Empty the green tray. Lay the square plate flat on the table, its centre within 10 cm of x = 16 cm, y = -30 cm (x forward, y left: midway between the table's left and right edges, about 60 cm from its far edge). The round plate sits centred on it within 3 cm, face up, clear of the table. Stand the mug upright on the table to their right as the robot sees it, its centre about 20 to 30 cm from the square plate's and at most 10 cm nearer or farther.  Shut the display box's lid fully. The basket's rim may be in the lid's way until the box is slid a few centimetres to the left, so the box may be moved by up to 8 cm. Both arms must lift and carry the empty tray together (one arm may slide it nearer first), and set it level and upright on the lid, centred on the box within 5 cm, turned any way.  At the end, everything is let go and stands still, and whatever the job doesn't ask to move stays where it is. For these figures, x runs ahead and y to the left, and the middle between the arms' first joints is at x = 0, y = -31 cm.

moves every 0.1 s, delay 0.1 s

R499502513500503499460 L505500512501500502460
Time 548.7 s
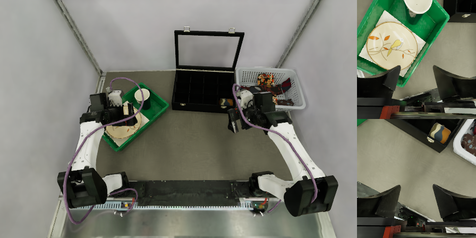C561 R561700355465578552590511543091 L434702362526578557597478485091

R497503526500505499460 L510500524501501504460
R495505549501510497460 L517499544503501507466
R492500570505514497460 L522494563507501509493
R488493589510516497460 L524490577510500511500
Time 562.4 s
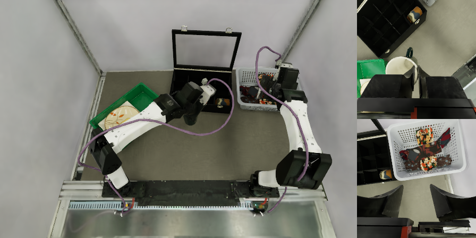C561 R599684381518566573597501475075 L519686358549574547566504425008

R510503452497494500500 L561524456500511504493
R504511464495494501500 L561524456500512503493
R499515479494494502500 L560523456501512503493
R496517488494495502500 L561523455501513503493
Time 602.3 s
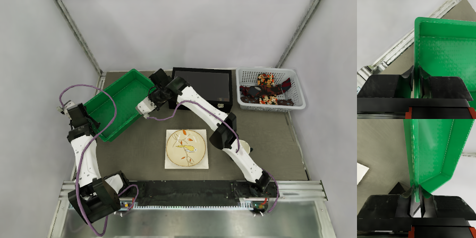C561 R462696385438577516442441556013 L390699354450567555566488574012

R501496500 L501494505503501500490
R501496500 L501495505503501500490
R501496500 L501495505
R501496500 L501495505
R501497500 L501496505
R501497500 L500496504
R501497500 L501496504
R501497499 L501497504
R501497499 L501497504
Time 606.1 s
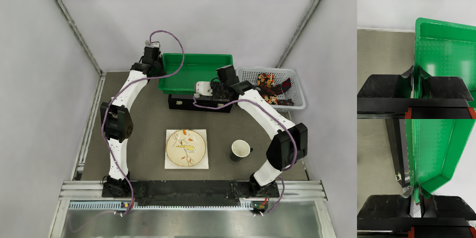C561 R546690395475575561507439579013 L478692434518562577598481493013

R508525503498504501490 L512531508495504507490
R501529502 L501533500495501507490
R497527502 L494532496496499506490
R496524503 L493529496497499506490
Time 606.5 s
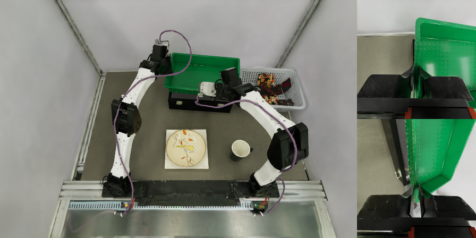C561 R549695394477576561511440579013 L483698437521564574598481488013

R496520504 L492526496498498505490
R495517506 L491521497499498505490
R495512507 L490515497499498506490
R494508508502498501490 L489508497500497506490
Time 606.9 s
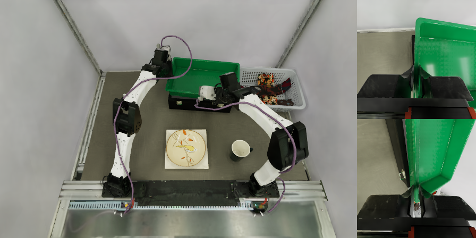C561 R549701393478577560512441580013 L484705437523565573597480487013

R494506508502498501536 L488506497500497506536
R494505508502498501536 L488506496500497506536
R495505508502498501532 L487506495499497507532
R499507506 L484512489495497509500
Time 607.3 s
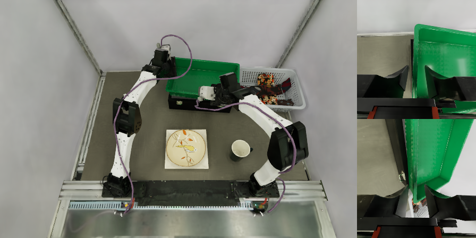C561 R548701394475576560511440579046 L485704439524561576597479487046

R501508504 L485513487494498509500
R502510502 L486510489494498508500
R502510501498502498500 L489508490495499507500
R502499492498502498500 L490492493496500505500
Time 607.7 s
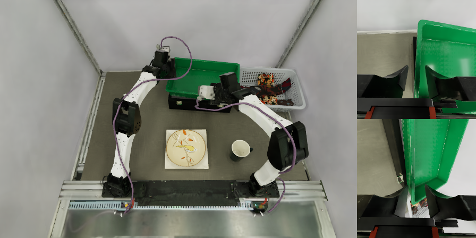C561 R547700395474574562511438578048 L483706438520564575598482489048

R501488483498501498500 L492477496498501503500
R501474473498501498500 L492460496
R504462464 L491448497
R510454456500503499500 L488456483
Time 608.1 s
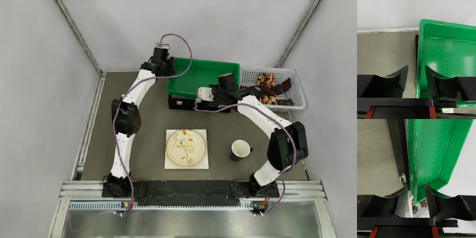C561 R545700392474576560508440580048 L481700436518566573598486489048

R515453453501504500500 L484465470
R517462459500504500500 L484476469
R517475465498504500500 L487482476
R514491476496504499500 L492492491
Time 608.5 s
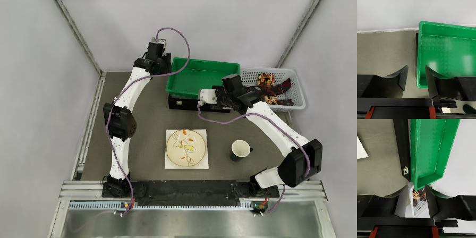C561 R547686380472573563509437577048 L478685426518565574598486488048

R511500484495504498500 L495507499
R508501489496503498500 L497514504
R507499491497503499500 L498514504
R506498492498503499500 L498513505
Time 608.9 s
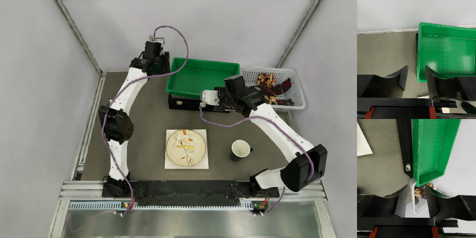C561 R548686378473575561509439578048 L477683425518564574598486488048

R506498493498503499500 L498512505
R505497494 L498511505
R504495496 L500510504
R502494498 L502510504
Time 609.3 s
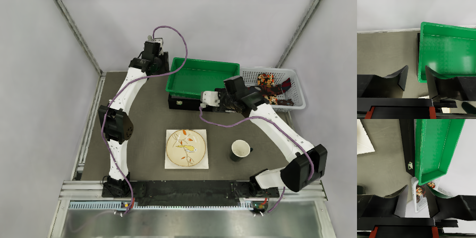C561 R549687376476577559509441580048 L476684425517565574598486489048

R501493500 L504510503
R499494501 L504508502
R499495502 L503503502
R499496503 L502498501
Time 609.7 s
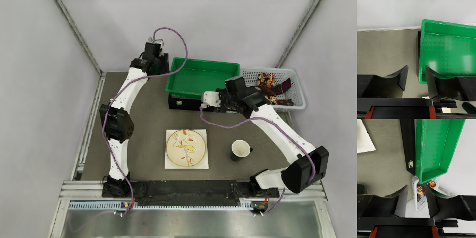C561 R550686375476577560510441580048 L476687426517567573598486489048

R499496503 L502496501
R499498502 L501497501
L501497500
L500498500
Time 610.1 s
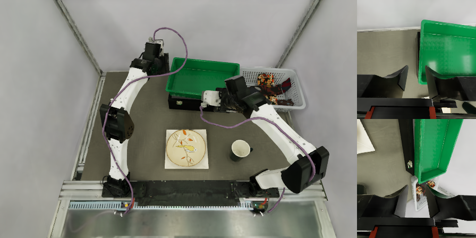C561 R550685376476576560510440580048 L476687426518566573598486489048

L500498499
L500498500
hold
hold
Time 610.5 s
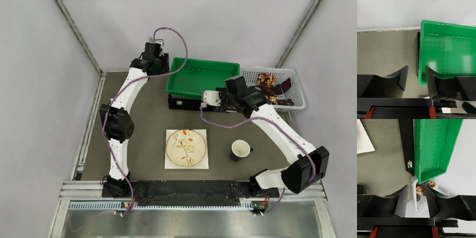C561 R550685376476576560510440580048 L476687426518566573598486489048

hold
hold
hold
hold
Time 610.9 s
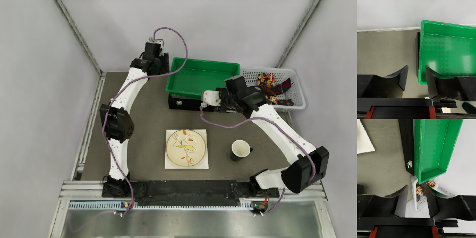C561 R550685376476576560510440580048 L476687426518566573598486489048

hold
hold
hold
hold
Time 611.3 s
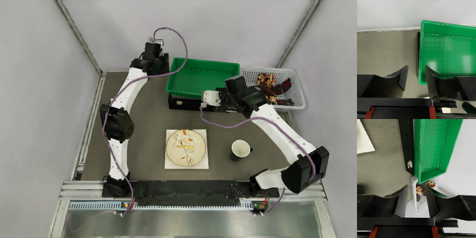C561 R550685376476576560510440579048 L476687426518566573598486489048

done
